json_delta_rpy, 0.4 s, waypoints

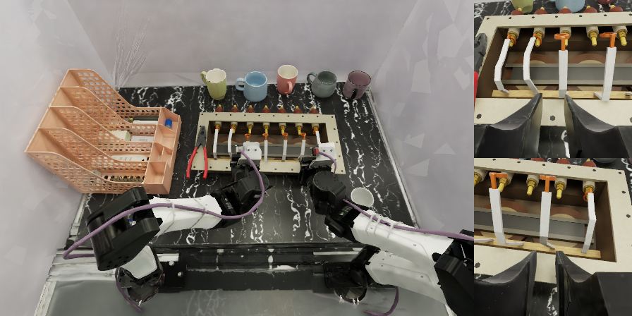R 310 -167 140, 98 6 -20, 7 -100 3, 22. L 313 28 153, 99 1 -16, 0 -100 -5, 22. Camera -94 31 847, 51 2 -86, 1 -100 -2

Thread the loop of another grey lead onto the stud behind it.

{"right": {"position": {"x": 15.6, "y": 2.2, "z": 12.7}, "rotation": {"roll": 2.2, "pitch": -5.7, "yaw": -1.4}, "grip": 0.30}, "left": {"position": {"x": 7.7, "y": -9.4, "z": 0.7}, "rotation": {"roll": -1.0, "pitch": -7.3, "yaw": 2.0}}}
